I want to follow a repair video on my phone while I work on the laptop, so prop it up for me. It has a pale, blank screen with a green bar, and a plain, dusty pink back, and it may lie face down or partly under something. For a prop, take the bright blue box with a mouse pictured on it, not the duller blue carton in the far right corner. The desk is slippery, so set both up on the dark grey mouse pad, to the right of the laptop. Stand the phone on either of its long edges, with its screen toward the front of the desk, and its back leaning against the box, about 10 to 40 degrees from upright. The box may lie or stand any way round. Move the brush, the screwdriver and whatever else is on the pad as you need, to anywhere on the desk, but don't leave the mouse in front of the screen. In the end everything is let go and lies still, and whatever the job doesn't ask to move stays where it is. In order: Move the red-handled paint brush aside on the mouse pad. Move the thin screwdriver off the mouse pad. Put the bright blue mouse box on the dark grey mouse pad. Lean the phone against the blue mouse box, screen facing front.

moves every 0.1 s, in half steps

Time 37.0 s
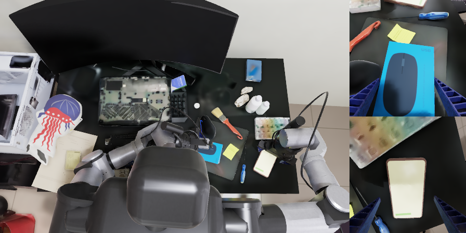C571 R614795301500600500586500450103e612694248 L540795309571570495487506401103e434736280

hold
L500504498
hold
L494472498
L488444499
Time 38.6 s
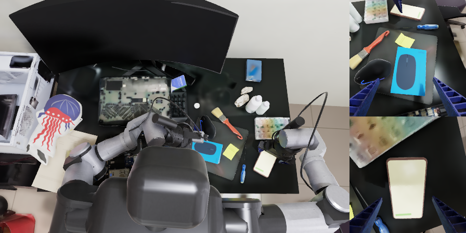C571 R613796301500600500587500450096e612694248 L532775311571570495487506401103e425731286

R502514498
R502512500
R502512502
R500512502
R500512500
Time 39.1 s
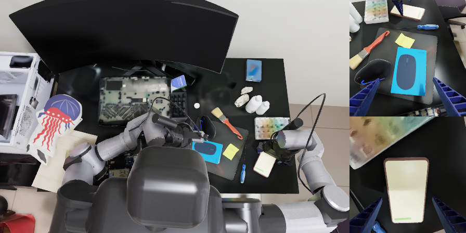C571 R613799301500600500587500450096e611697248 L532775311571570495487506401103e425731286

R502512502
R502512502
R502512502
R502510502
R502510502
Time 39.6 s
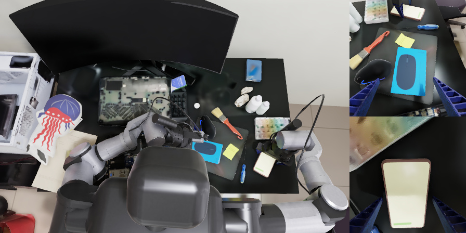C571 R613801301500600500587500450096e611698249 L532775311571570495487506401103e425731286

R502510502
R500508500
R500500500
hold
hold
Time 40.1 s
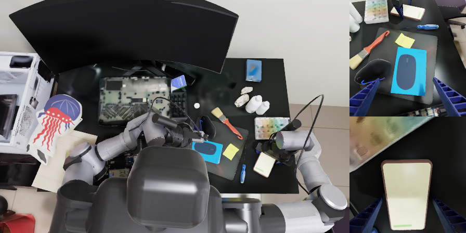C571 R613802301500600500587500450096e610699249 L532775311571570495487506401103e425731286

hold
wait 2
R502500500500500500460
R502500500500500500460
R500500500500500500460
R500500500500500500465
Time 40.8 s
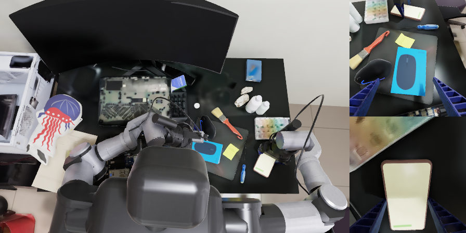C571 R613802301500600500587500450077e610699249 L532775311571570495487506401103e425731286

R500500500500500500465
R500500500500500500465
R500474500
R500450500
R500462504
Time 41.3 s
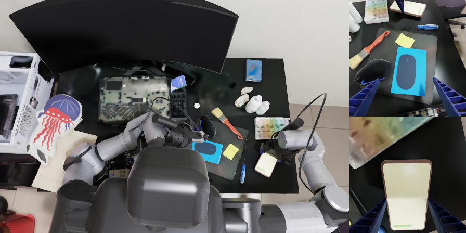C571 R614798301500600500587500450077e612696248 L532775311571570495487506401103e425731286

R498488502
hold
hold
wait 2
R488486505506504506490
R478472507513508509490
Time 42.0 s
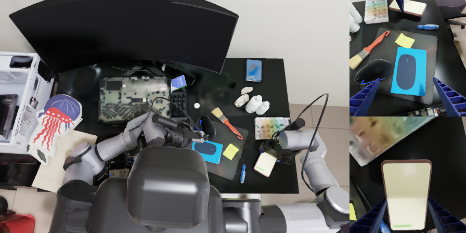C571 R612795301497600503586504448077e613693246 L532775311571570495487506401103e425731286

R469460512519510513490
R457456513523510515490
R451456515525512516490
R447458513525512516490
R447462513525512516490 L504484502494494498460
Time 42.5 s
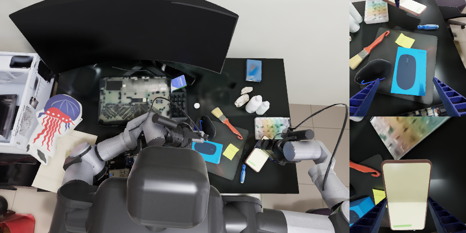C571 R600784305485596525577527443077e615681236 L532774311571570495488505401097e426731287

R445464514525512516490 L510470503488488497460
R443466514525512516490 L518450507484484495460
R441466514525512516490 L525438508480482495466
R441468514525512518490e493500454 L525432510480480495478
R441468514525512518490e491516448 L525432510480478495491
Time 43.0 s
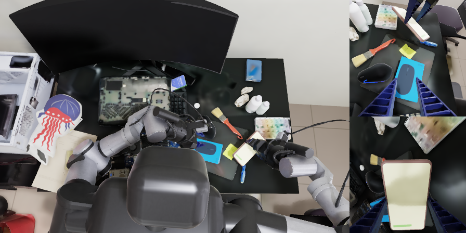C571 R585776309475584548564551443077e614675226 L536761314574568495505488401037e429729290

R441468516525512516490 L529440508480480493500
R439468518525512516490 L530448506480480493500e518482523
R437470518527512518490 L530470504480480495500e513484519
R441470516525512516490 L528486504482482497500
R462482508515508511490 L518498501488488499500
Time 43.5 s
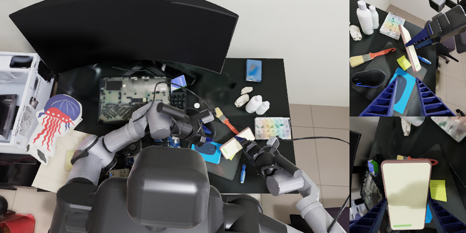C571 R571769313471568567550571450077e610684213 L543752315577564497521470407037e434727293

R467482510515506511490 L516502501488488497500
R469482512519508511490 L516508501486486497500e500498502
R467482510517508511490 L516510499486486497500e498496506
R473486510517508513490 L508508499494494500500
R479488509517508513490 L502504500
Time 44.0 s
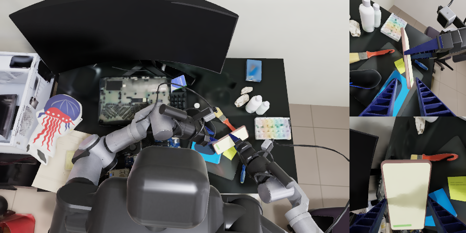C571 R564765315470555578539582458077e605692206 L546753315578562498529461412037e434726293

R484492505515508511490
R490494503510506505490
R492496503508504505490 Le489486515
R492494505510504507490 Le487484517
R492494505510506507490e498506500
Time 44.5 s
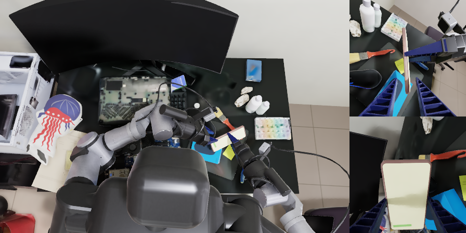C571 R561763316470545584532588464077e604694205 L546753315578562498529462412037e433725295

R490496503510506507490e492514495
R490494505510506505490
R496496502506502502490
Re507496508 Le493490509
Le493490509
